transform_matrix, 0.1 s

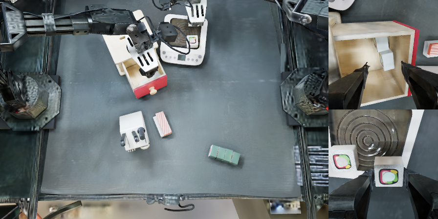R 268 -84 81, 2 2 -100, 100 3 2, 36. L 75 74 103, -16 -16 -97, -88 -42 22, 42. Camera -282 14 964, 26 1 -97, -1 -100 -1
right matrix: -0.026 0.999 0.020 0.268 1.000 0.025 0.017 -0.084 0.016 0.020 -1.000 0.081; gripper: 0.036
left matrix: 0.445 -0.880 -0.164 0.075 -0.892 -0.421 -0.161 0.074 0.073 0.219 -0.973 0.103; gripper: 0.042

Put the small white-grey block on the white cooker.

right matrix: -0.021 1.000 0.007 0.269 1.000 0.021 -0.004 -0.088 -0.004 0.007 -1.000 0.061; gripper: 0.030
left matrix: 0.435 -0.887 -0.154 0.076 -0.895 -0.407 -0.184 0.060 0.100 0.218 -0.971 0.093; gripper: 0.029
